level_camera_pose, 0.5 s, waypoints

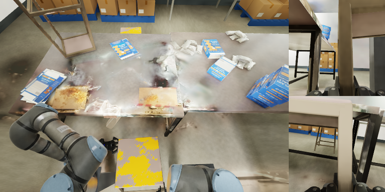R 126 962 -88, -6 10 99, 99 -14 7, 21. L -163 1031 168, 96 -27 6, 5 -4 -100, 21. Camera 1428, 1 86 52, 100 -1 0
R531741228494510599599486507021 L459758292596473506505496400021

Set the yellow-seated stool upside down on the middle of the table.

R531730225495516599598483508000 L459753288595471508505490401000
